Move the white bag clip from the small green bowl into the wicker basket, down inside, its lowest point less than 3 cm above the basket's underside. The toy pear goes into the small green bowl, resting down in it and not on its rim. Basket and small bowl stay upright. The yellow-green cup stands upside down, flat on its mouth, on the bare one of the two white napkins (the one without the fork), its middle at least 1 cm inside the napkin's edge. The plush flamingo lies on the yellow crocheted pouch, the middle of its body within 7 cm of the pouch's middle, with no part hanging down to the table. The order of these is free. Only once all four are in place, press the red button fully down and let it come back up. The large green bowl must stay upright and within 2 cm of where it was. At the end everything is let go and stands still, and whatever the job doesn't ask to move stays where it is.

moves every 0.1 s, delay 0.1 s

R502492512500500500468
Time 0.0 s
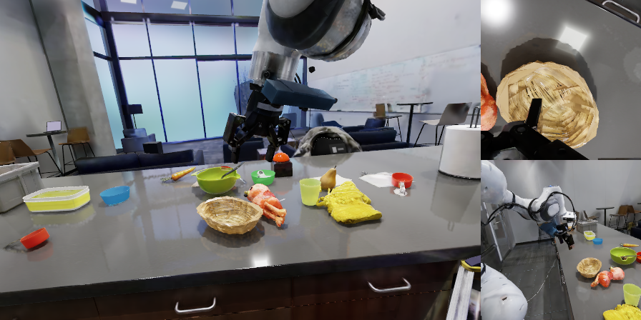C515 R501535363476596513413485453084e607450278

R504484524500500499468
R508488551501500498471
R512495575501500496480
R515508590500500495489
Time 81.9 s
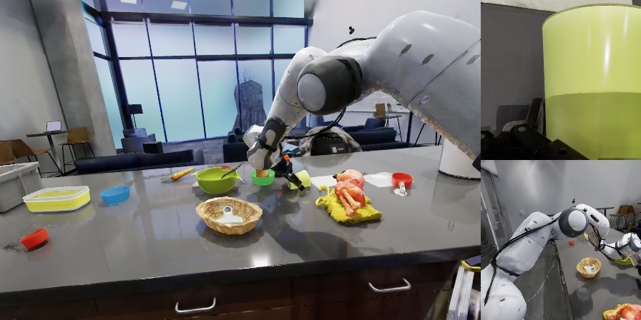C515 R559596467564576510520496402083e551491358

R510485510506504491500
R509481510505504493500
R507480508505503494500
R506480506505503495500
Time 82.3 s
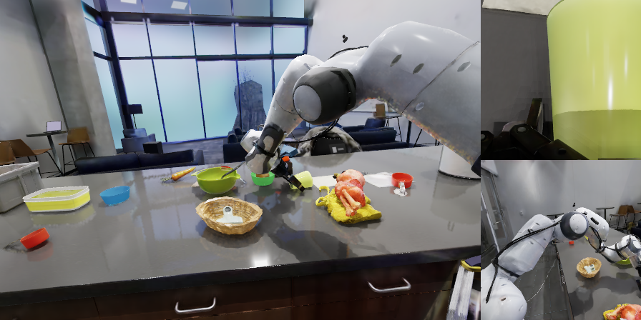C515 R560597468568573511519497402084e549494359

R504482505504503495500
R502487503503502497500
R500492501
R500498500
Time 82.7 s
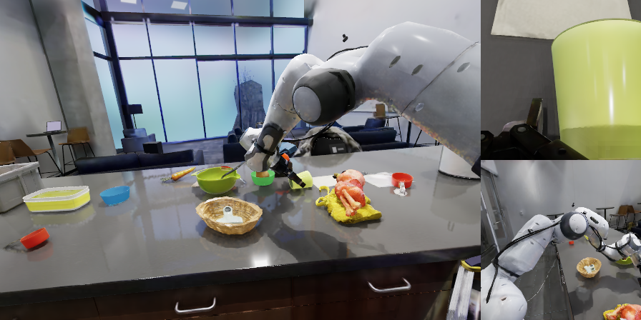C515 R562592470571570512517500401084e549494359

hold
R501501499
hold
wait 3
R500501499499500500460
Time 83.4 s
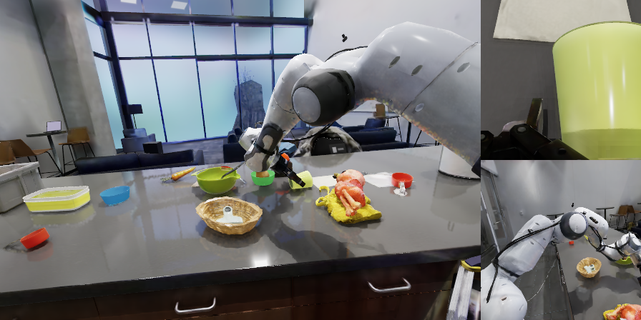C515 R562592470571569512517500401084e549494359

R500501499499500500460
R500501499499500500460
R500501499500500500460
R500501499500500501460
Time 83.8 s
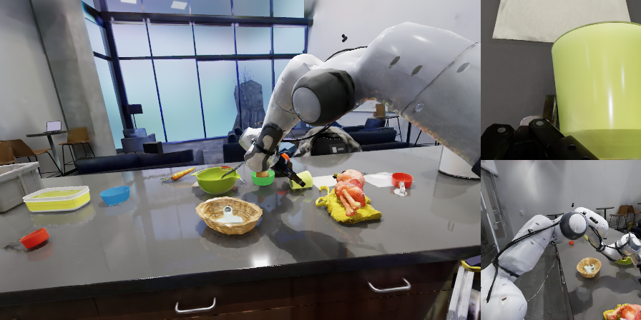C515 R562592470572569512516500401067e549494359

R500501499500500501460
R500501499500500501460
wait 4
R502485501
R505469502500500502490
R514461505503501516490
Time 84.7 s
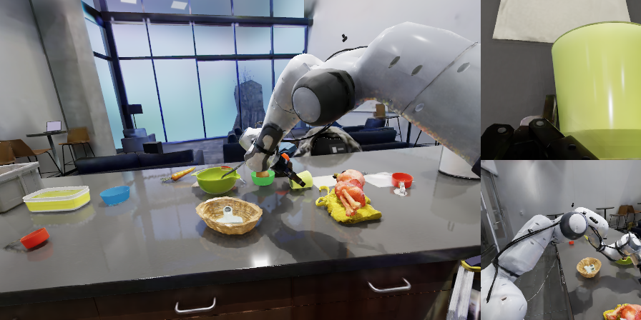C515 R562591470571569512516500401067e550493359

R523456507505503529490
R530462508506505542490
R533468505506506549490
R530475503506506551490
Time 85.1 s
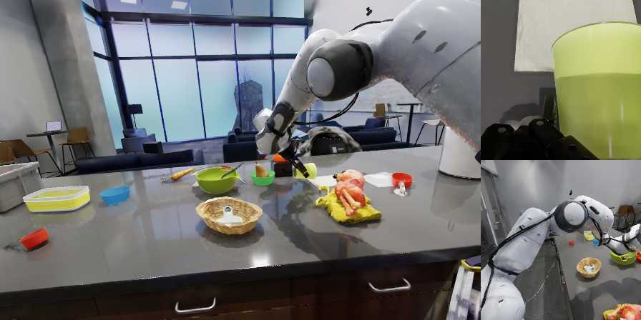C515 R569582475553584514511510401067e559482357

R524480501507506551490
R519483502506506550490
R518485504506506549490
R519485508505506549490
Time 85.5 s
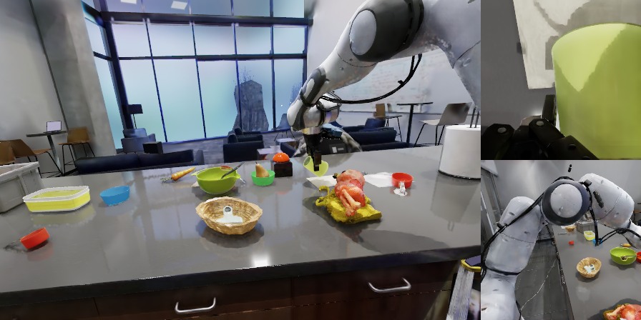C515 R579577476506599516494516401067e580470355

R522485512504507548490
R523486514503506548490
R523487515501505548490
R523494520500504547490
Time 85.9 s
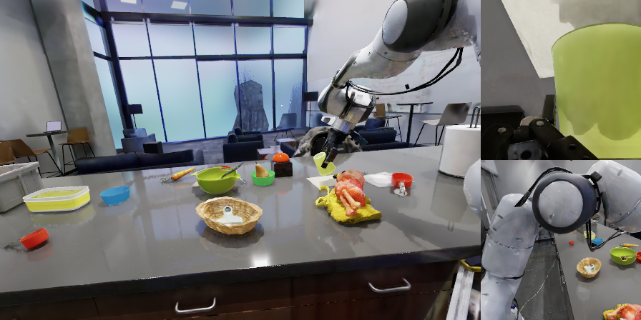C515 R587574476460590520477511403067e596470355

R524501525500503545490
R519516526501502532490
R514528526503500520490
R504528523504499510490
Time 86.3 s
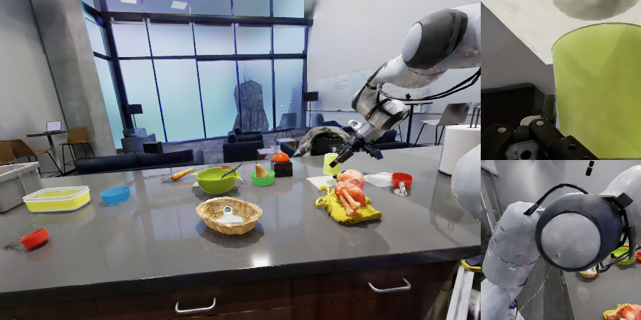C515 R596577478431569521469498405067e611478360

R495522519504498506490
R494514516504498504490
R497511514504499503490
R501506513504499502490
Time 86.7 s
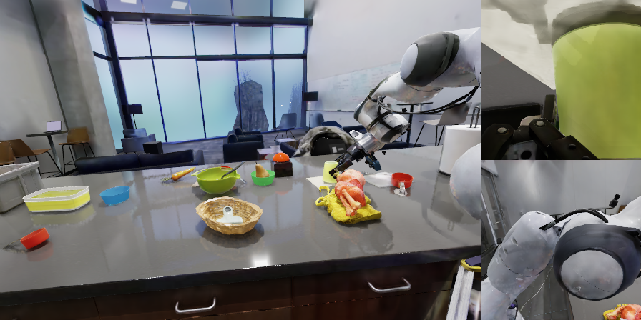C515 R595586480427565520470496405067e614486365

R502502512504500502490
R502499511504500502490
R502499510504500502490
R502499510504500502490
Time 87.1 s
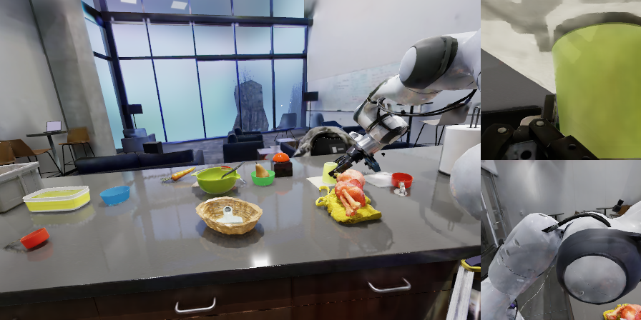C515 R595587480427565520471496404067e615488366

R502499510503500502490
R502500509503500502490
R502499507
R502499504
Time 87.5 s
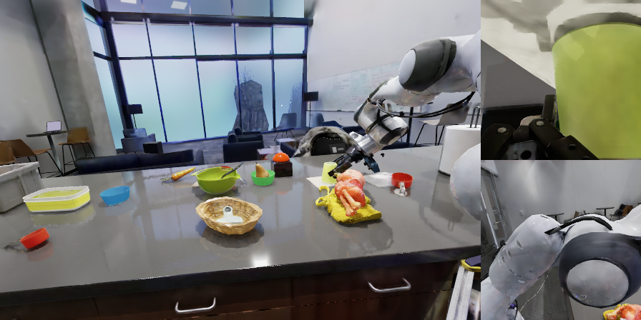C515 R595587482426564522470498404067e615489366

hold
hold
R499499497
R498499497
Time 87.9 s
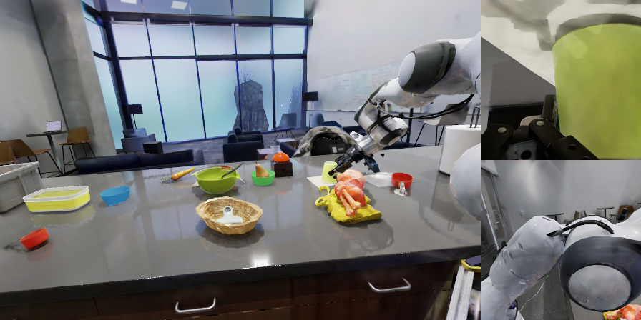C515 R596587484426563523470500405067e615490367

R498499497
R499499498
R499499498
hold
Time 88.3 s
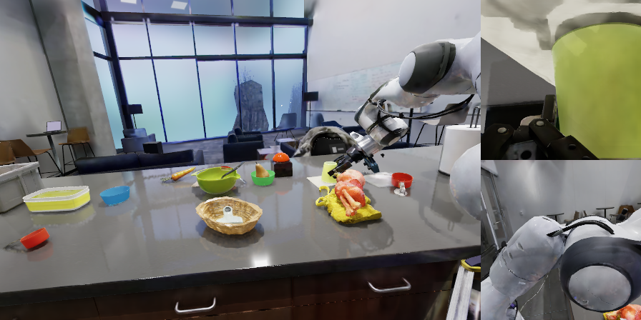C515 R596587483425563522471499404067e615490367

hold
R500499499500500499517
R500499499500500499517
R500499499500500499517
R501499499499500499512
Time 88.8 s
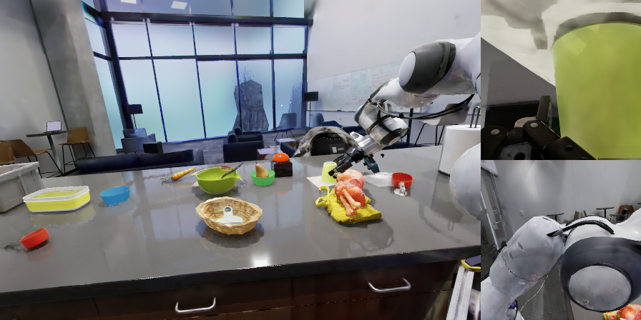C515 R595587483425563522471499404076e615490367

hold
hold
hold
hold
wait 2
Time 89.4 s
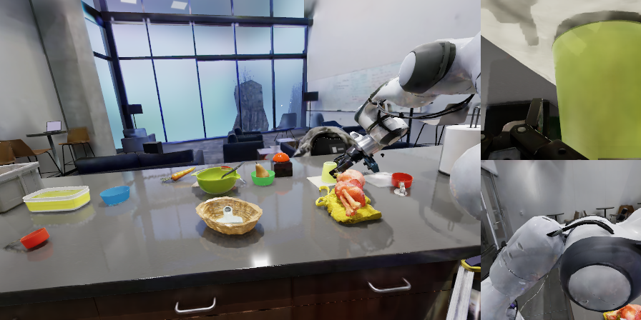C515 R595586483425563522471499404084e615490367

R501501498
R500501498
hold
hold
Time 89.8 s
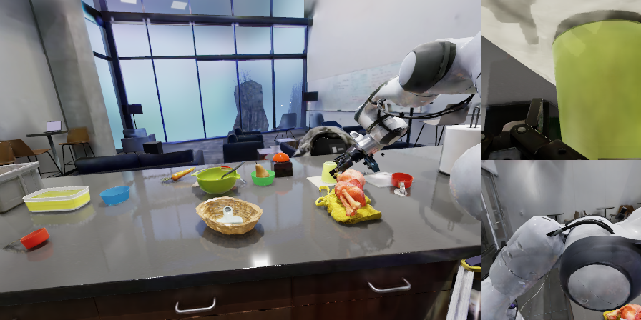C515 R596586483426563522471499404084e615489366

R504487498
R508473497
R511450497
R512432496
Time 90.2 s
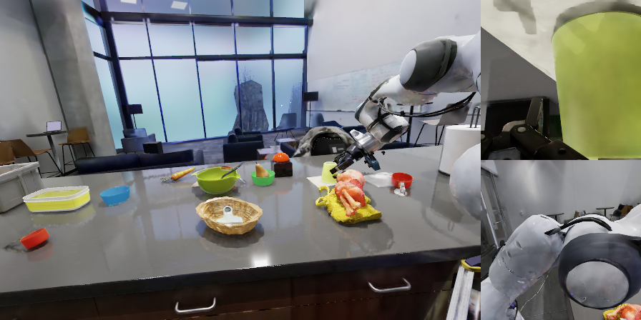C515 R596583483426564522471498404084e615488365

R492432507498506496500
R470440518496512491500
R445459528494519485500
R430476535493524481500
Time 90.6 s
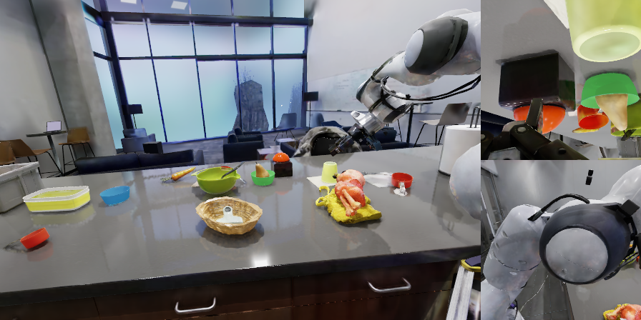C515 R595562486430567525464497407084e611479361

R424487538494529479500
R427491539496531480500
R433492540499533481500
R438492541501534482500
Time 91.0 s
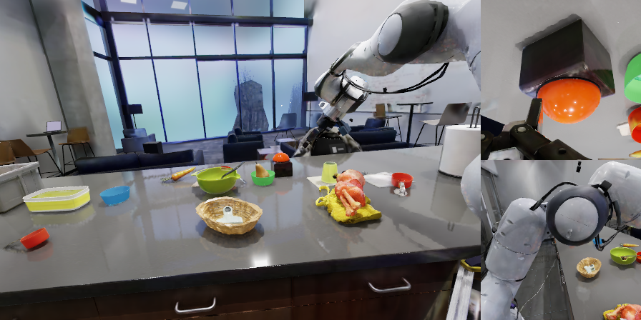C515 R571556498453581535440500420084e594474360

R446492540503532485500
R450492542505529487500
R461497539506523491500
R471501536507518493500
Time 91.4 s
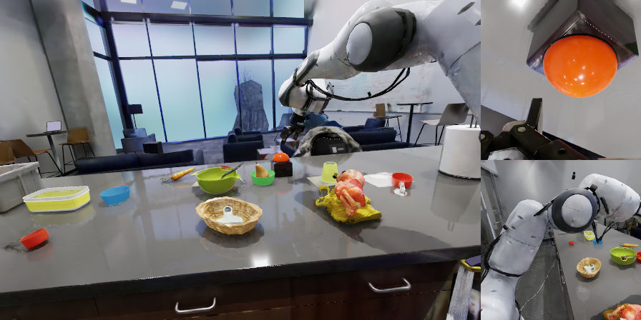C515 R553551505479587545420511442084e577476359

R485504529506511495500
R494505523505506497500
R498504518504502498500
R499503515503501499500
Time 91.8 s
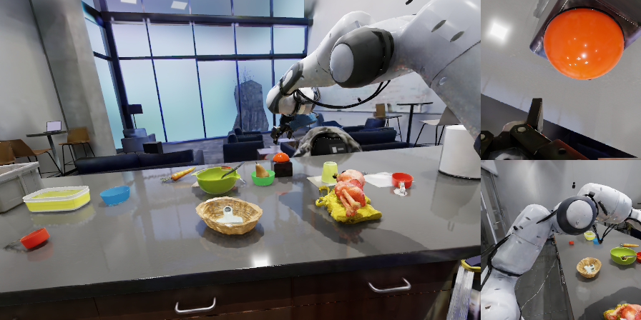C515 R548551510489586549414516452084e570480361

R497503512503500499500
R495504511
R495505509
R497505507
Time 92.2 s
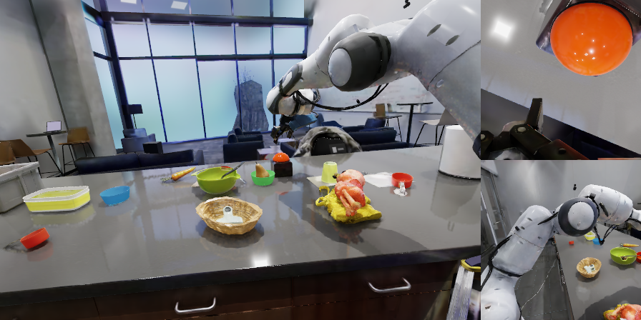C515 R548551512489586551414517453084e570482362

R498503504
hold
hold
R501497499
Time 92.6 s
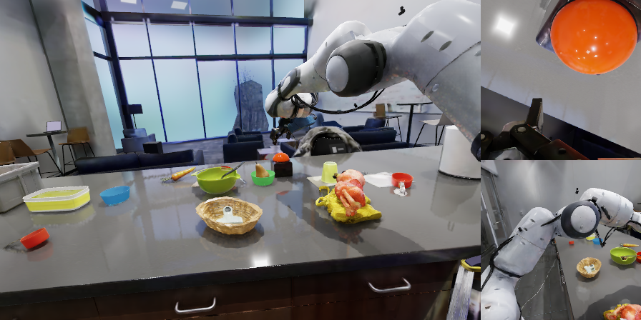C515 R547553514490585552414518453084e570484364

R501498498
R501499498
R501500497
R501500497
R501500497
R500500497
R500500497
R500500497
R500500497
R500500497
R500500497
R500500497
R500500498
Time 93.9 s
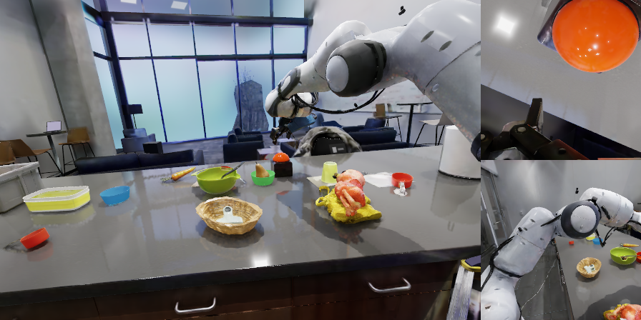C515 R547552514490585552414518453084e570484363

hold
hold
hold
hold
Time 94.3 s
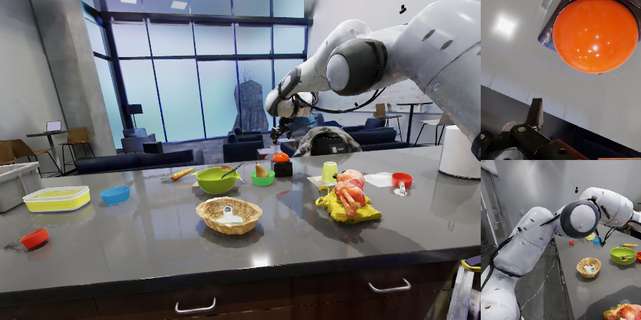C515 R547552513490585552414518453084e570483363

R499506504500500500460
R499512510500500500460
R499517515500500500460
R498522520500500500460
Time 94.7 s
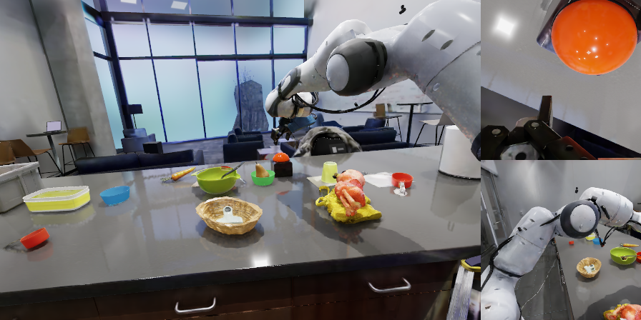C515 R547553513490585551414518453067e570484364

R498524523500500500460
R499524525501501501460
R499524522501501501460
R499523518501500501464
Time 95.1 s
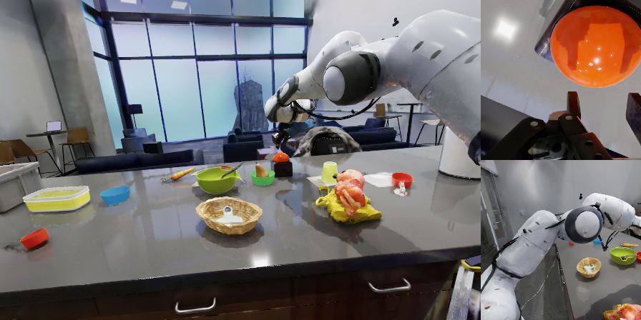C515 R547559516491586551414519453032e569489366

R498522515501500501473
R498521513501500501481
R499520511502500502490
R500520509502500502500
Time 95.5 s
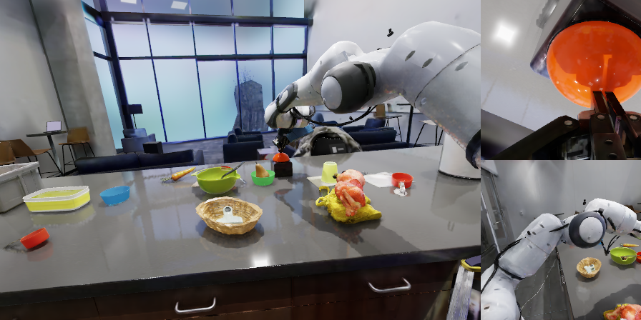C515 R547565516491586549414518453001e569492368

R500519508503500502500
R501522506503500502500
R501520505
R501520504
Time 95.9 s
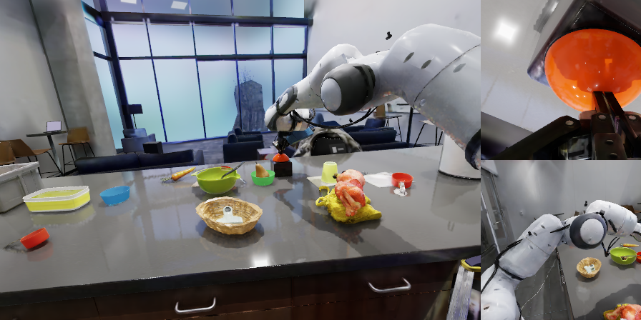C515 R547567517491586551414519453000e569493369

R501520503
R501520502
R501520502
R501520502
R501520502
R501520502
R501506501500499501540
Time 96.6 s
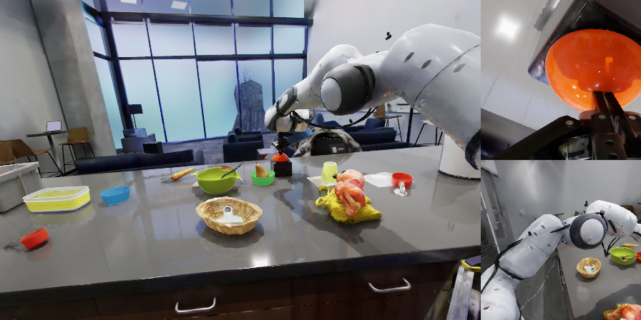C515 R547567517491585552413519454000e569493369

R500492501500499501540
R502469493500499501540
R503448486499500501540
R506442472499500501540
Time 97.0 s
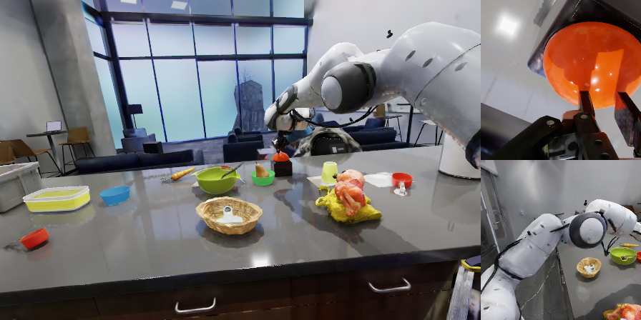C515 R547563518491584553413519454024e569491367

R508445461498500500540
R509460459497500500540
R509475462497500500540
R508489473497500500531
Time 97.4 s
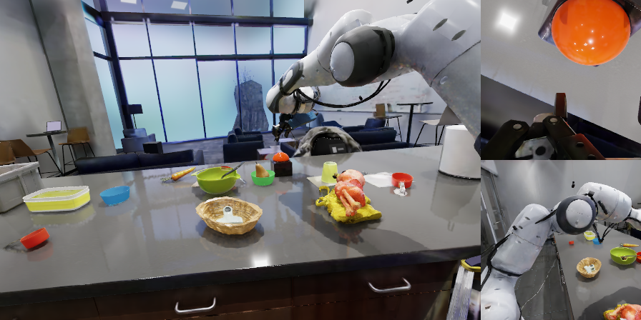C515 R548546510490584553414519453057e571479360

R507499483498500499523
R505503492499500499514
R504504497499500499506
R503502500
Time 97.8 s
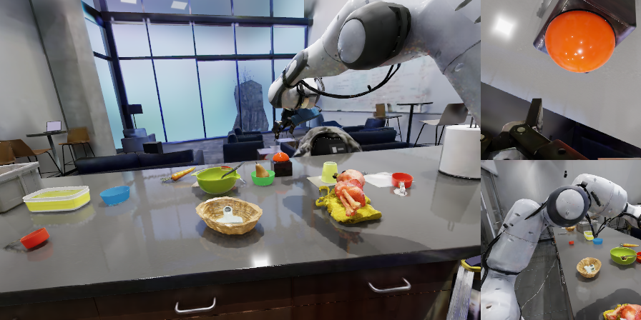C515 R549544505489585551413517453084e572473356

R503500502
R502499502
R501499502
hold
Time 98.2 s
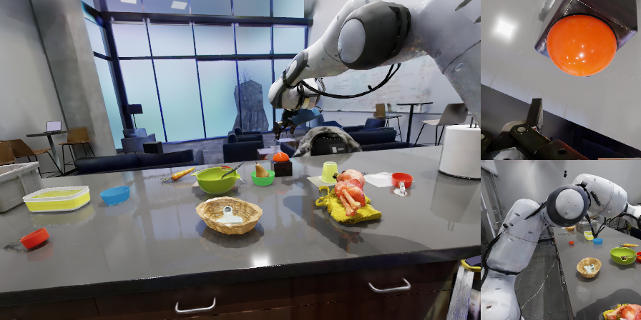C515 R549545505490585551413518453084e572473356

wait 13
R500501501
hold
hold
hold
hold
hold
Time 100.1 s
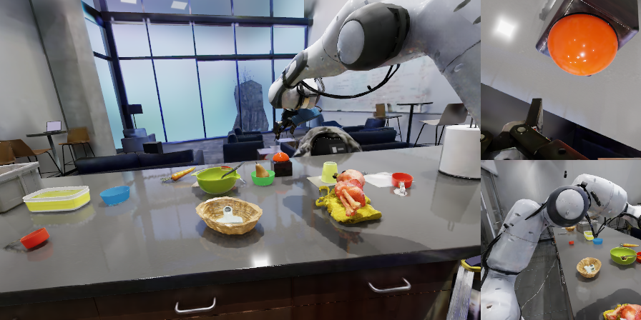C515 R549545505490585551414518453084e571474356

R498508512501500500460
R497516523501500500460
R495524535501500500460
R494529543501501501460
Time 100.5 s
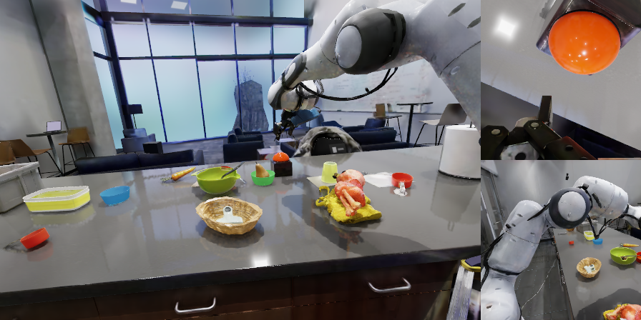C515 R549547508491585551414519453063e571478359

R494529543501501501460
R493527540501501502460
R494524531501501502460
R495521523501501502463
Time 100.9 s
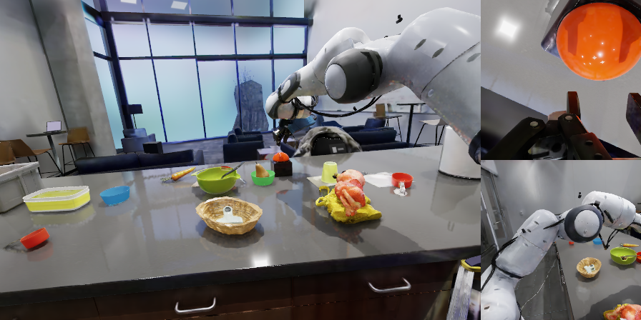C515 R548555517491585551414520453032e570488366

R496519515501501503472
R497518510500502503481
R497515506500502503490
R498513505501502503500
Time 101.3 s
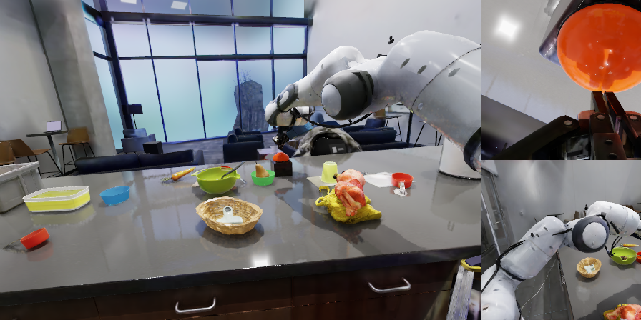C515 R548562521491585551415520452001e570496370

R498512504501502503500
R499512504501502503500
R499514504502502503500
R499517503502502503500
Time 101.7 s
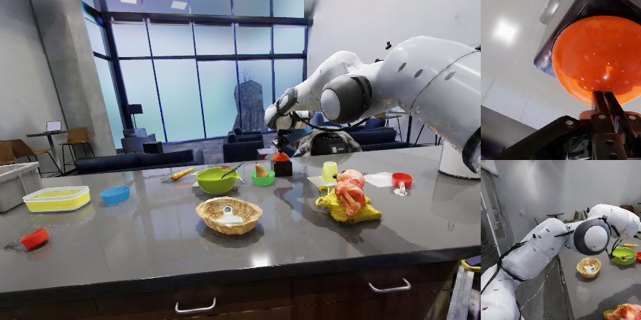C515 R547566520491586550415520452000e570498371

R499522503502502503500
R500527501501502503500
R500533499501502503500
R500539497
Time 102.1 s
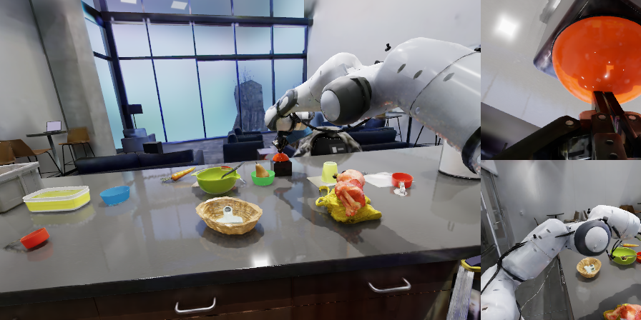C515 R547566522491585552414520453000e570499371

R501539495
R501539494
R501539493497501501500
R501539492497501501500
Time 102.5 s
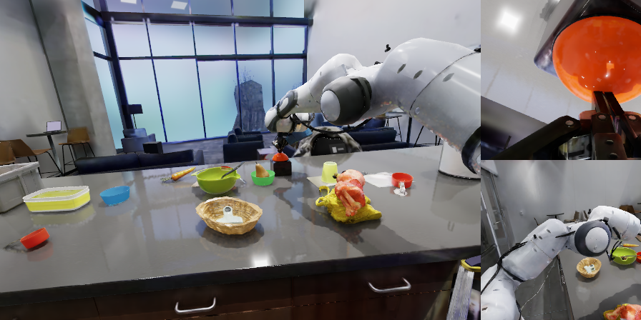C515 R547566523490583554414520453000e570499371

R501539492497501501500
R501539492497501501500
R501539492497501501500
R501539492497501501500
R501526492497501501500
R501514492497501501500
R501499492497501501500
R501484492497501501500
R501478492497501501500
R502473493497501501500
R503479494
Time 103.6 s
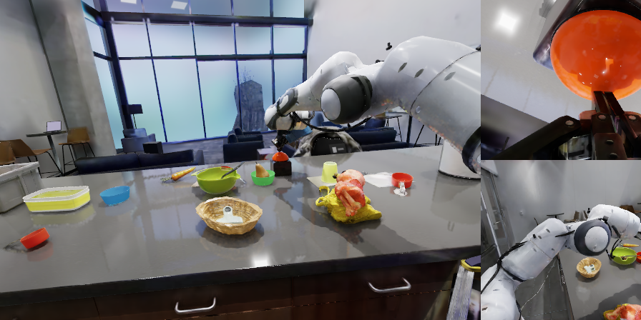C515 R546563522490584553414519453000e570498371

R504486495
R505493495
R504497496
R504498496
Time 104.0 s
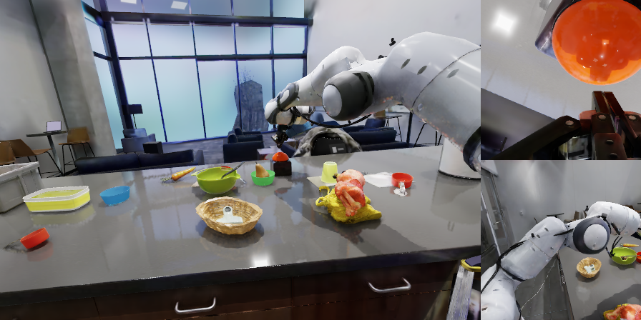C515 R546560522489584552414518452000e571496371

R504498496
R503497496
R501498496
R500499496
